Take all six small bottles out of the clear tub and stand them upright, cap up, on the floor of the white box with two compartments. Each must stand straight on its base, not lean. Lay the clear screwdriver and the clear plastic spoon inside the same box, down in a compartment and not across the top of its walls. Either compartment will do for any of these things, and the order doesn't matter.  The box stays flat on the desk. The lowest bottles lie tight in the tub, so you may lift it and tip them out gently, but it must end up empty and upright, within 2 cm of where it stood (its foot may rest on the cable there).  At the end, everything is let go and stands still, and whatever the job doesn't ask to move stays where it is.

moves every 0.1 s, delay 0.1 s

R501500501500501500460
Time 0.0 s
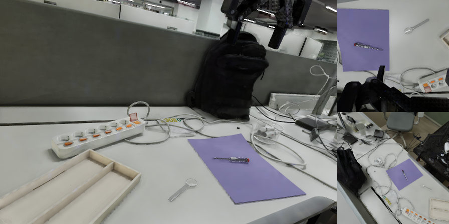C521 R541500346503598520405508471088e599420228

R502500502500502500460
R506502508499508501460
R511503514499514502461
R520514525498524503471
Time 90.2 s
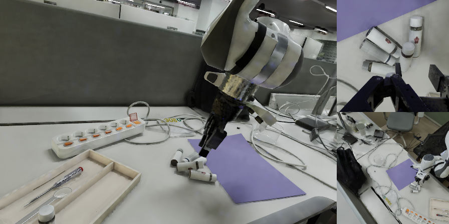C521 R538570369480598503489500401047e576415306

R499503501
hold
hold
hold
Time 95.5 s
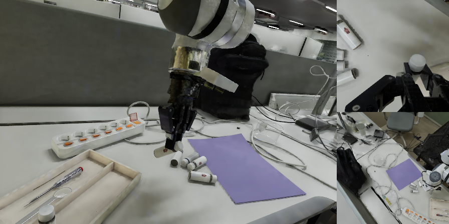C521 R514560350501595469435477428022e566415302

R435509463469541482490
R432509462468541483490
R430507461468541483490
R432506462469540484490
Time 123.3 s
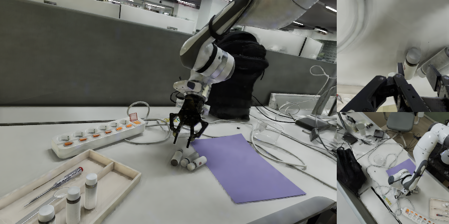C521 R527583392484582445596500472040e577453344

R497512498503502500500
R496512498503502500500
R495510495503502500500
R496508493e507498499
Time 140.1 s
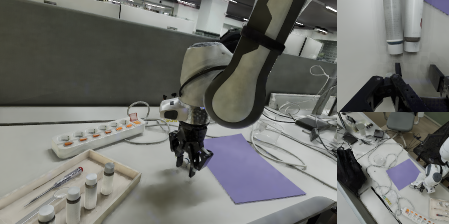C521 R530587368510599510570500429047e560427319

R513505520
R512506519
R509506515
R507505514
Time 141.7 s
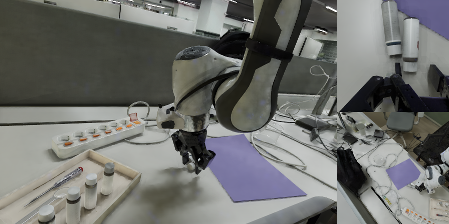C521 R536587373525593526571501430047e548428313

R503501512512500486500
R502501511512500486500
R501501511514500484500
R501500511517501482500
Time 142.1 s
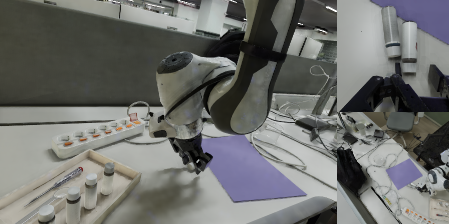C521 R536587373534588534571500430047e542430309

R500500511516500483500
R499500511514500485500
R500501511510500489500
R501500512507500492500
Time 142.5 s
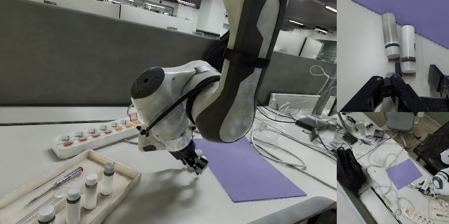C521 R536587373546576546571500429047e534433304

R502500512505500495500
R502499512504500496500
R502498511503500496500
R501499509503500496500
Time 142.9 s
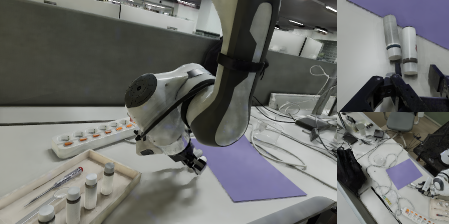C521 R536587374549573548571500429047e532435303

R500500507502500497500
R499501503e499503504
hold
hold
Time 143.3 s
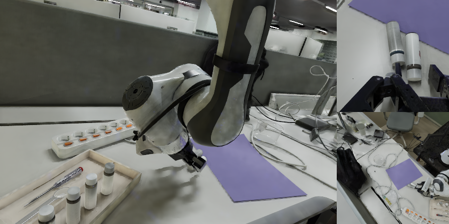C521 R537587377551570550571499429047e531436304

R499501498
hold
hold
hold
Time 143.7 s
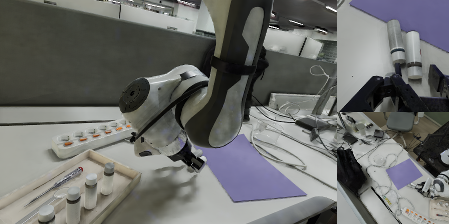C521 R536587376551570550571499429047e531436304

hold
hold
hold
hold
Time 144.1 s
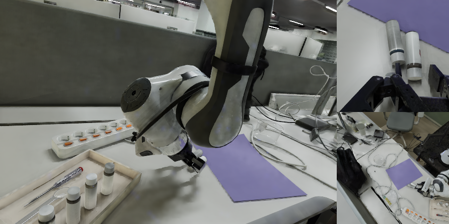C521 R537588376551570550570499429047e531436305

hold
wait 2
R500498500500500500460
R500498500500500500460
R501499500500500500460
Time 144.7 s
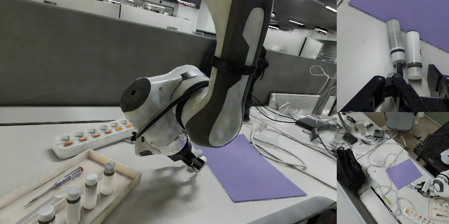C521 R536587376551570550571499429039e531436305

R501499499500500500467
R501499499500500500476
R501500499500500500480
R501500499500500500481
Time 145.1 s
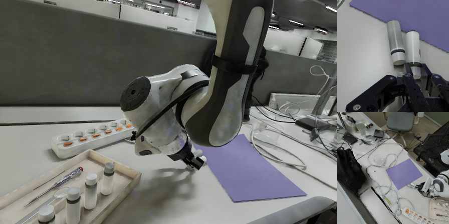C521 R536587376551570550571499429020e531436304

R501500499500500500481
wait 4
R501496499
R501492499
R500472500
R500453500
R499430499498500501490
R498414496496500502490
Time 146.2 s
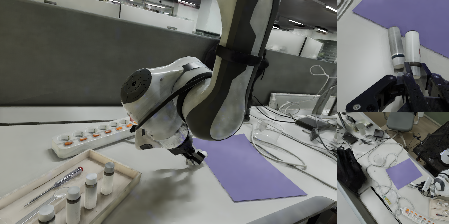C521 R536581377551569551571500429020e536431302

R493420489490499507490
R487431483485499511490
R478456478477498518490
R470476475471497523490
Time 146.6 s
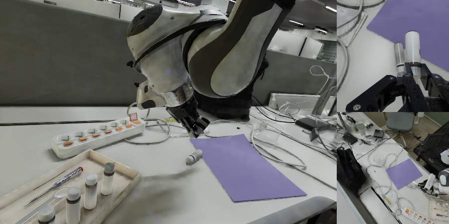C521 R531559376545576546571500430020e552417295

R460491475467495527490
R466498483475495522490
R464501487476494522490
R469503490482495518490
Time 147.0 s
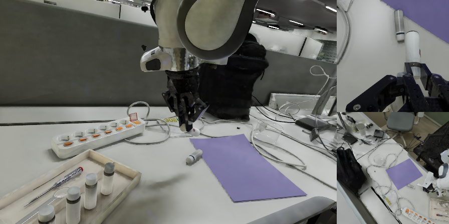C521 R523554369526594521573495432020e563412292

R463503490479495521490
R466501495483496518490
R457500495477495523490
R450500491471495527490
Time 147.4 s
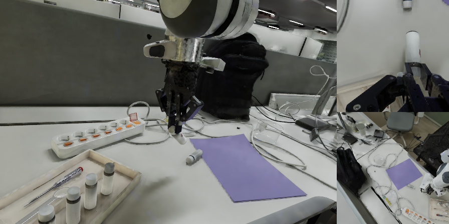C521 R515554363507600500576495435020e563412293

R440501489465494532490
R437503492465494533490
R438506495467494533490
R445512499472495528490
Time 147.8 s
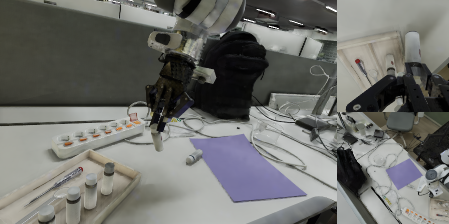C521 R502552355480592466579495439020e561415299

R451517502477496524490
R461523505484497518490
R469527507489498513490e486534543
R476527509494499509490e490528534
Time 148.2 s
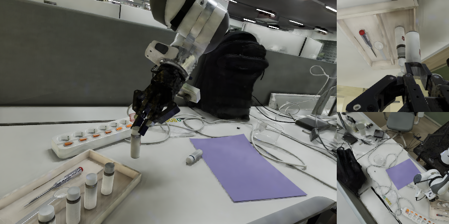C521 R493555352465576445582497443020e556423310

R481524509497500507490
R484517510498501507490
R485512510499501506490
R486508510500501506490
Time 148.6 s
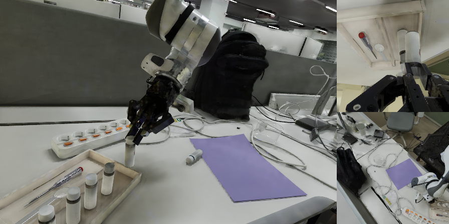C521 R491561352464573442583497444020e554427316

R487506510500501505490
R487505510500501505490
R487505510500501505490
R488506509500501505490
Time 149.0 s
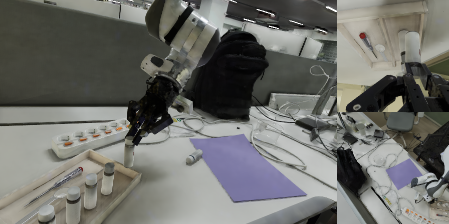C521 R490561352464573442583497445020e554428316

R490506507500501504490
R494506505
R496503503
R498501502
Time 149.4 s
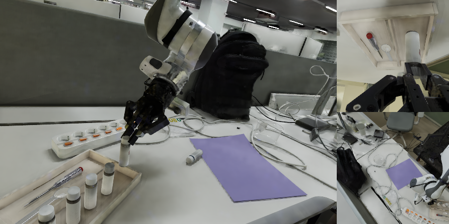C521 R488562354460571442583501444019e553430318

hold
R500498499
R501498499
R501498498
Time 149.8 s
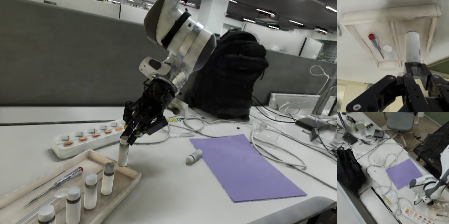C521 R487563355460571442583501444019e553430319

R502498498
R502498498
R502498498
R502498498
R502498498
R502499498
R501499498
R501503497
R501506497
R500512496
R498517496
R497523496
R496528498
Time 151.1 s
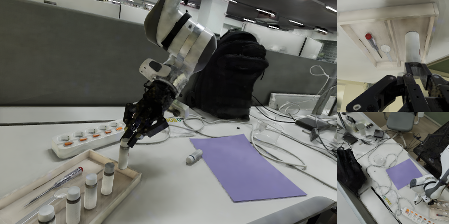C521 R488564353460570441583500444019e553430319

R496528499e497514515
R496526500e499514515
R497520501
R499516503
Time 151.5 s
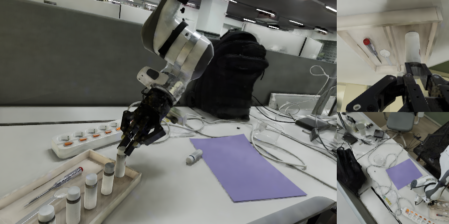C521 R487569351460570442582500443019e552432321

R500513504
R500511504
R500510504
R500510504
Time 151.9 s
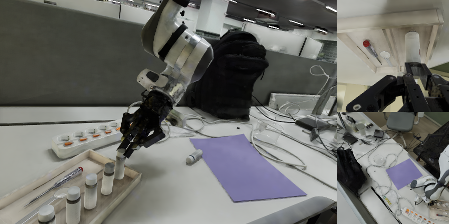C521 R486570351459570442582501443019e552433322

R500509503501499499521
R500507503500499499521
R500504503500499500521
R500502504500499500512
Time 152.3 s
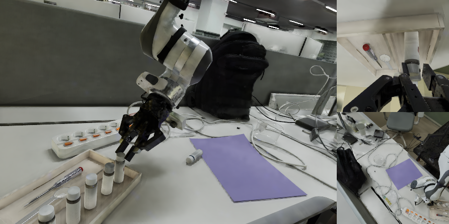C521 R487572351460571442582501443033e552434323

R499501503
hold
hold
hold
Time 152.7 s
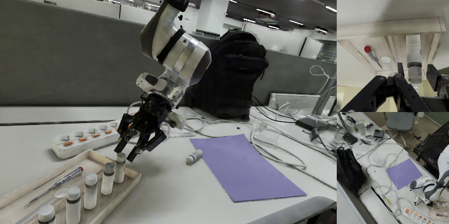C521 R486572353460571442583501444041e552435324

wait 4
R502496501
R503494502
R508484509
R512474514
R514465517
R515460517
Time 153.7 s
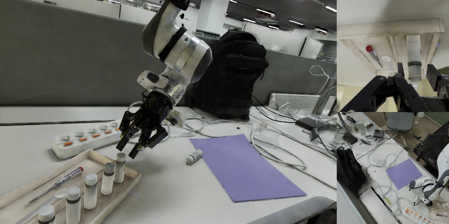C521 R488570355460571442583502445041e553434324

R512455511e518478486
R508453504e518476482
R506451499501501498506
R506451497502501497506
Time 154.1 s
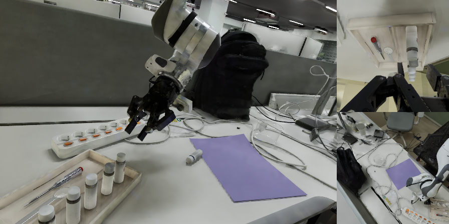C521 R490560360460571442583502444041e557430322

R513460498508501492500
R521470499513502488500
R533482504522503482500
R540490508530503477500
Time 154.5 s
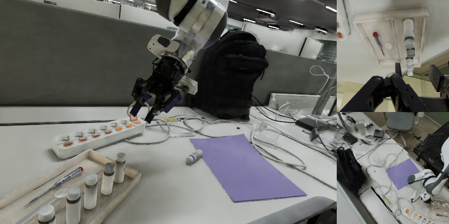C521 R494550364466578448583500445047e560424315

R548493511536504473500
R552493512540504471500
R555492513542504471500
R553491511540504474500
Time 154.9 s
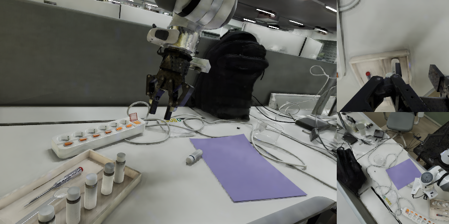C521 R507550372492598481582496443047e563416303

R539492505530503483500
R535494504527503485500
R527495503521503490500
R530496506523503487500
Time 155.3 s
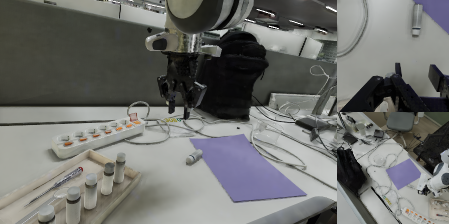C521 R519549377517597515581495442047e565413295

R524496504520503490500
R528507506523503487500
R533517508527503484500
R532540507525503484500
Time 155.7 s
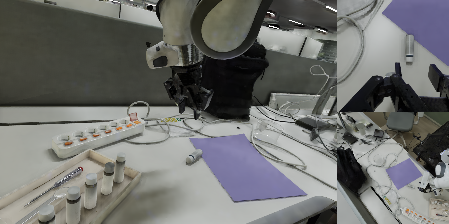C521 R528550382532587538580497440047e564413296

R526561506521503487500
R516570503513503492500
R509571504508503495500
R502552507505503497500
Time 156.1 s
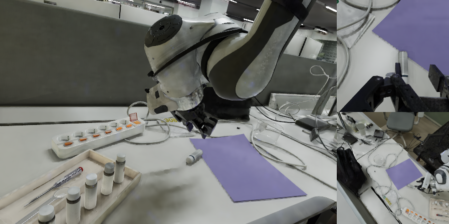C521 R536565383542573553579499439047e555419303

R499533508504502499500
R498515507503501499500
R499503505503501500500
R500497503
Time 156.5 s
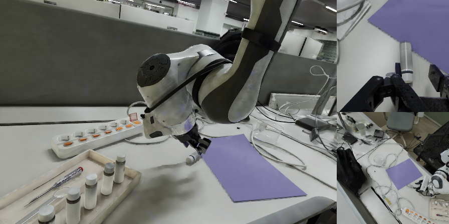C521 R536577384544571554579498438047e547427311

R501496501
R501496500
R501497499
R501497499
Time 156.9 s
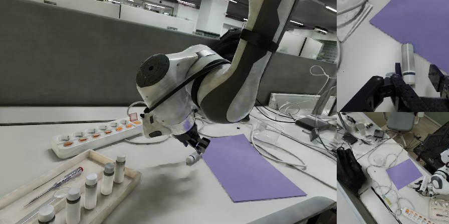C521 R536577385544571555578499438047e547428311

R501498498
R502499498
R503499498
R503499498
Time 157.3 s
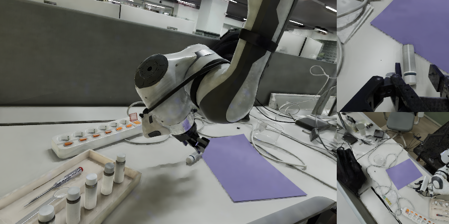C521 R536577385544570556578500438047e546428310

R502500498
R501499498
hold
hold
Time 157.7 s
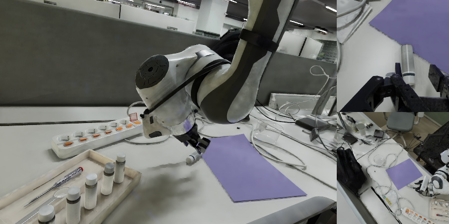C521 R536577385545570555578499437047e546428310

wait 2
R500500500
R500501500
R502506502
R503511505500498500500
R505519508
R506528510499497500500
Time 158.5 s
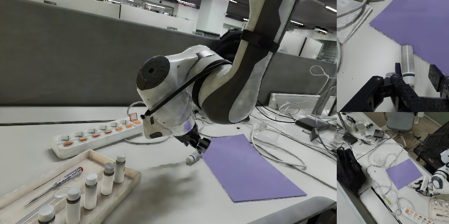C521 R537577385544570556579500438047e546428311

R505532511499497501500
R503533512498497502500
R500528511498498502500
R498523510498499502500
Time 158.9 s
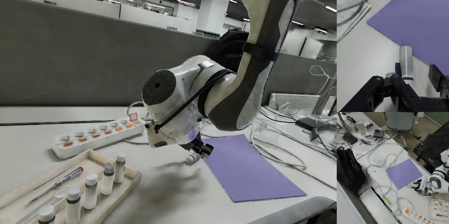C521 R540582386544568559581499441047e544431313

R496517509498500502500
R495514507498500503500
R495512507497500503460
R496512506497500503460
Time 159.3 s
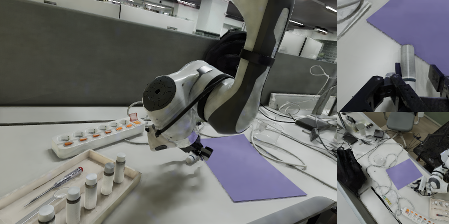C521 R540584387544568559581499441045e543433315

R496512505497500502460
R498511505498500501467
R499509503498500500477
R501508501498500500481
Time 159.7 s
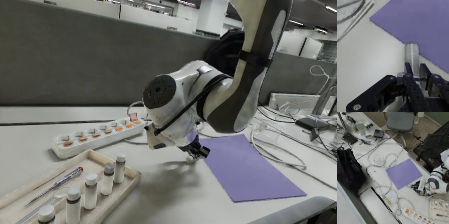C521 R539585388542569558581500441019e543434315

R501508501498500500482
R501508501498500500482
R501508501
R501508501
R501508501
R501508501
R501504501
R501500501
R501480501
R501460501
R498434499497500501490
R496412495496500502490
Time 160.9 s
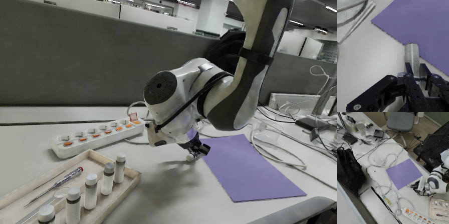C521 R538582390542570558581500441019e545431314

R486412485491500506490
R479420476486500510490
R464445466477499516490
R453467461472499519490
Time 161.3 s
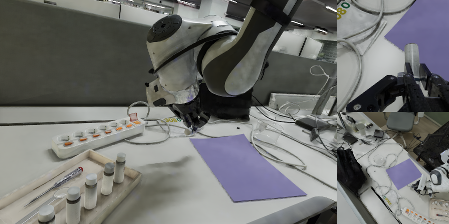C521 R532561391537578551581501441019e555420305

R464483467478498515490
R462493469477498514490
R468498473480498512490
R458498472476498515490
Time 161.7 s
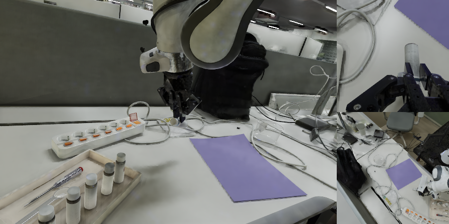C521 R519555384522593531580500440019e561416301

R461497477480497514490
R449498475474497518490
R460500477479497513490
R446501472472497517490
